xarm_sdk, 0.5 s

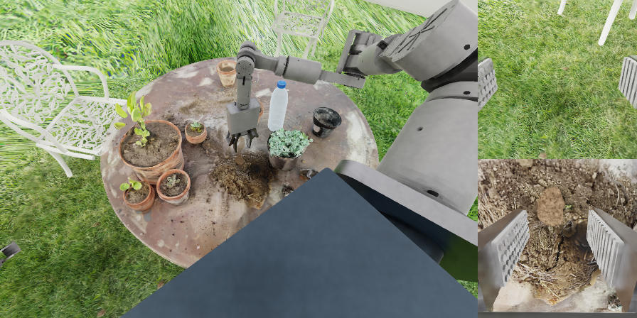R 452 -359 120, 1 -1 -100, -25 -97 1, 43. L 602 449 41, 73 2 -68, 2 -100 -1, 81. Base. Head -36 54. Camera 47 -36 777, 45 -35 -82, -59 -81 1
right.set_servo_cartesian([451.9, -358.8, 119.7, 179.6, -0.5, -14.3])
right.set_gripper_position(455)
left.set_servo_cartesian([601.7, 449.4, 40.7, -179.2, -47.1, 0.4])
left.set_gripper_position(849)
base.move(0.0, 0.0, 0.0)
head.move(-35.6, 54.4)

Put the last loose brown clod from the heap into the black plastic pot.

right.set_servo_cartesian([452.0, -355.5, 110.7, 179.6, -0.5, -14.6])
right.set_gripper_position(470)
left.set_servo_cartesian([601.7, 449.5, 40.8, -179.2, -47.1, 0.5])
head.move(-35.5, 54.3)
